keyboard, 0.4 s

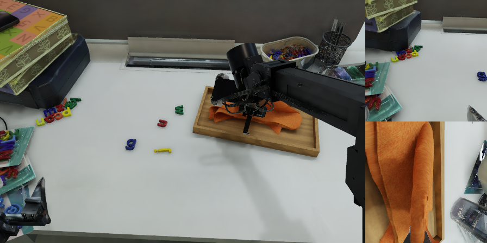R 185 526 540, 26 76 60, 25 -65 72, 9. L -305 485 282, 2 18 98, 100 -2 -2, 88. Camera 617, 0 74 67, 100 0 0

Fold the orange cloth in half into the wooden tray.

R> a3 f14 s15 x9
